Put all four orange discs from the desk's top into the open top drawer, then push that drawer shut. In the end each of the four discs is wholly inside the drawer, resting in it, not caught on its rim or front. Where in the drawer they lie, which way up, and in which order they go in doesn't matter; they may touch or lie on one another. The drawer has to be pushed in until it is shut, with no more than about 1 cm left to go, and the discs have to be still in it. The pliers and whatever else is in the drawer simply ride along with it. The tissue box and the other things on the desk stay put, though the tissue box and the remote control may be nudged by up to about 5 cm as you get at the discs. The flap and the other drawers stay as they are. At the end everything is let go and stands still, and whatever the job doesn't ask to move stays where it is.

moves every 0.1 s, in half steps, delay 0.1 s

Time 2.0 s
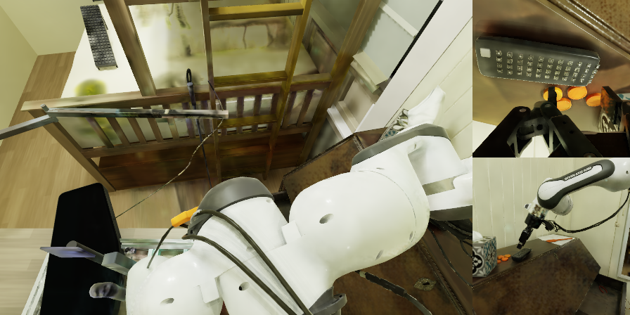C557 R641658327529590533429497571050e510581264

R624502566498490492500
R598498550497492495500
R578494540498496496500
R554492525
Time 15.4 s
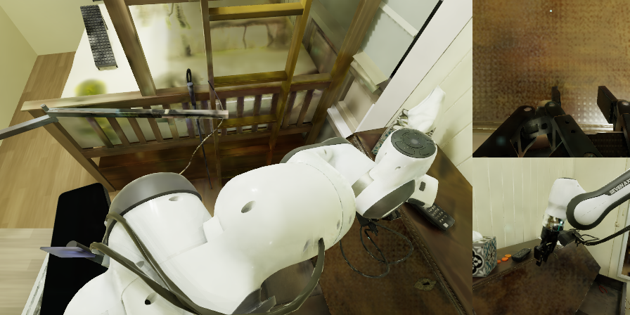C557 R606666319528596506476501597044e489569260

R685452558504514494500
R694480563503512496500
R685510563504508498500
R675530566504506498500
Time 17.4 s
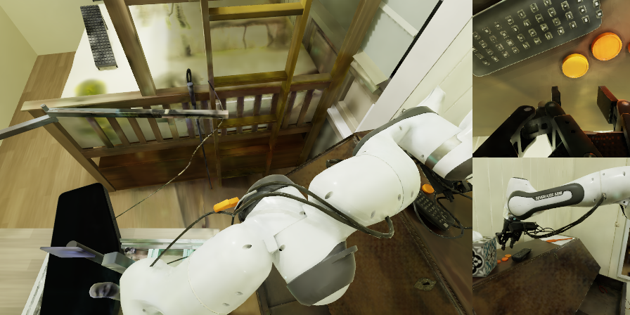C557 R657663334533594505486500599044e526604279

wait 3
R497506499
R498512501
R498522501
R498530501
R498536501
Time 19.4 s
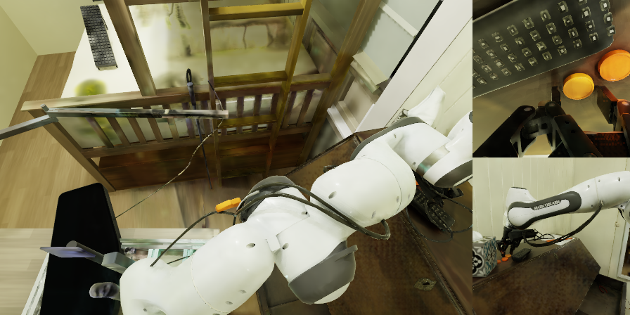C557 R657673335532594505485500599044e527606280

R496500500
R493498499
R492498497
R494498496
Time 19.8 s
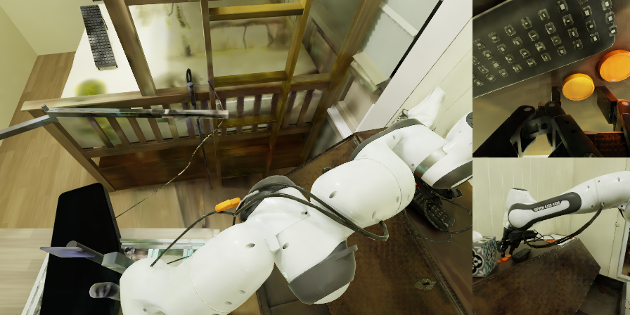C557 R657673335533594505485500599044e527606280

R496498497
hold
hold
hold
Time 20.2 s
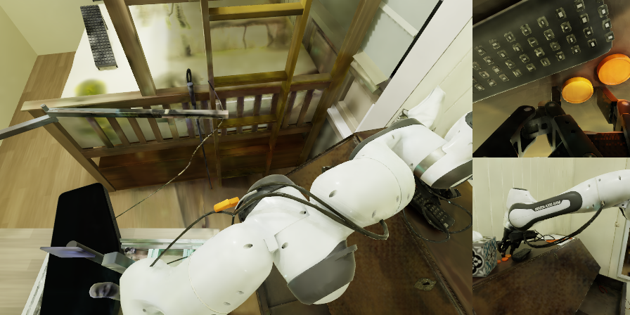C557 R656673335533594505485500599044e526605280

hold
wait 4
R502498499499502498460
R502500499499502498460
R500500500500500500460
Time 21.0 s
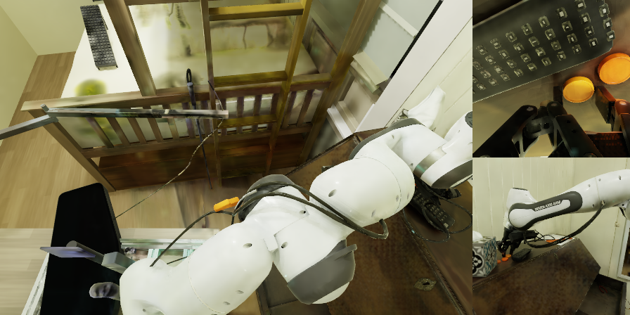C557 R657673334533594505486500599036e526605280

R500500500500500500469
R502500499500500500470
R502500499500500500470
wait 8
R492480497
R482460495
R448426485500498500490
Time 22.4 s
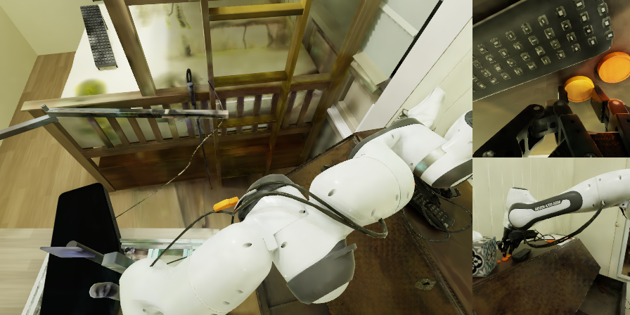C557 R657672334534594505486500599030e525603280

R411400473499496503490
R362414454497490508490
R321438439496486511490
R296488424495482512490
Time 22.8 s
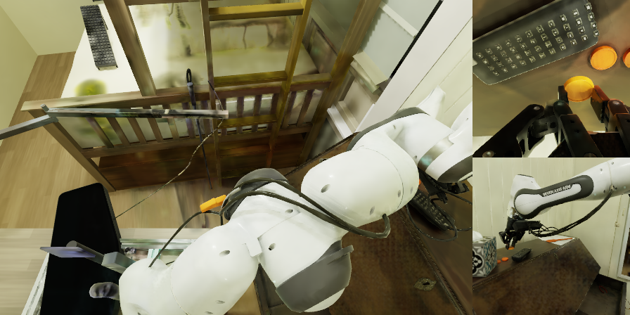C557 R649659331535594505485500599030e518593276

R286530418495478512490
R284580415494474514490
R285620412493472517490
R304638418494470514490
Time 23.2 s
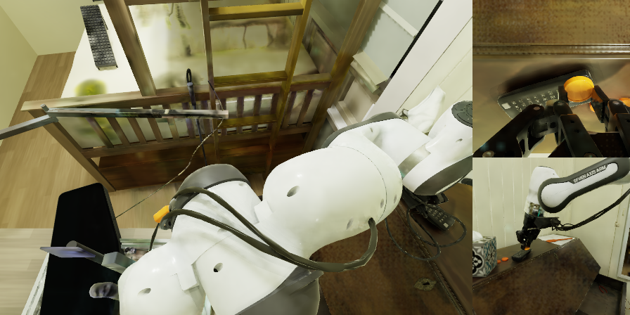C557 R621662320528596505476502597030e499575266

R322636425495470512490
R339630430495470509490
R348626432495470509490
R356622433497470508490
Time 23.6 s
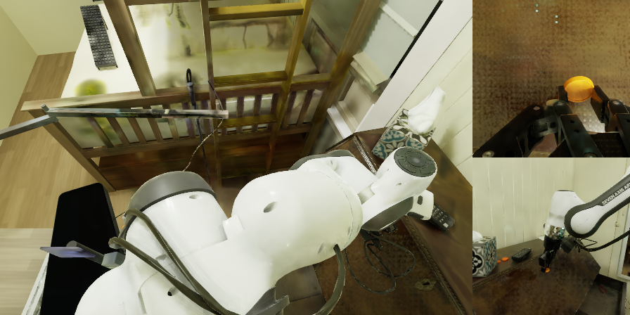C557 R601681311521598504466503594030e490569260

R363620434497470508490
R365620435497472508490
R368620436499472507490
R371620437499474507490
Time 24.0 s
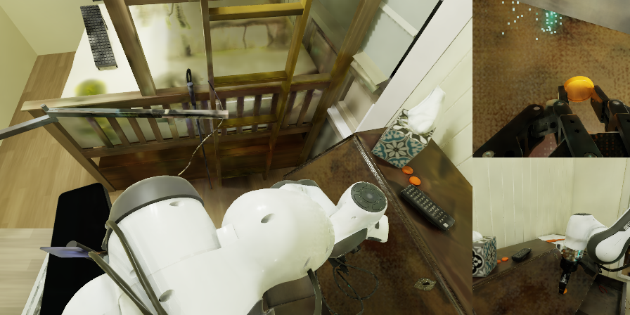C557 R578704301514599503452504588030e487568258

R373620437499476507490
R384628441499480507490
R395638445499480507490
R414648453500484504490
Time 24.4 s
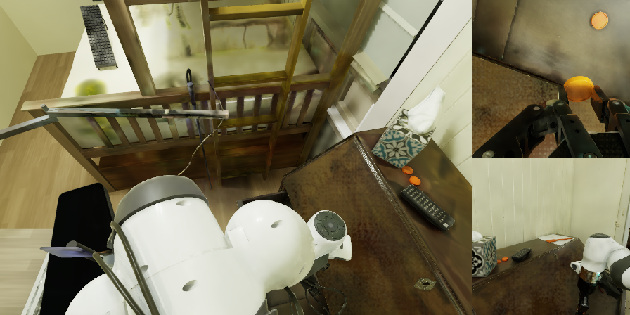C557 R558723292509600503443503582030e492570260

R434656461500488504490
R459652471501492502490
R477648480
R496630487
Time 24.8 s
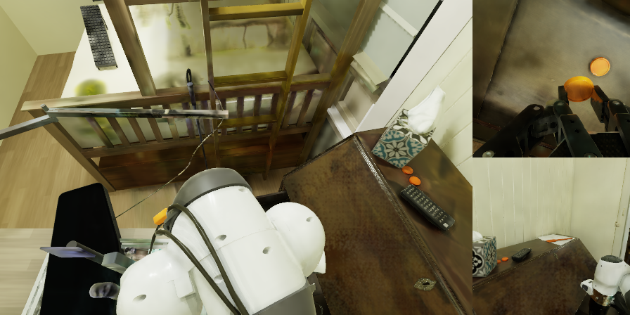C557 R547743287507600504439502579030e505579267

R508614494
R519590497
R524570499
R523548497
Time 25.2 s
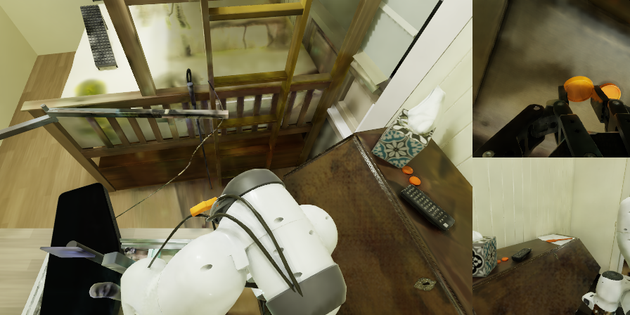C557 R546757287507600504438501579030e517590273

R523532497
R521522497
R518516496
R516514497
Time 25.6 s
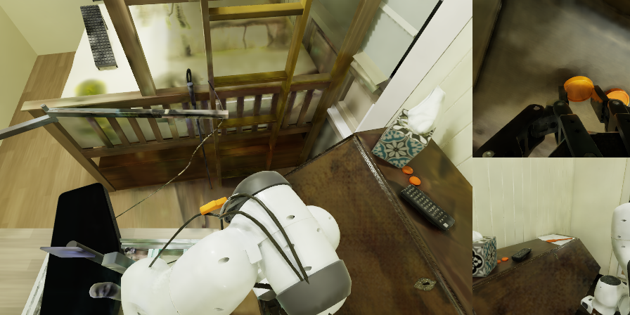C557 R546760287507600504438501579030e520594275

R515514495
R515512495499500498520
R515512495499500498520
R515510495499500498520
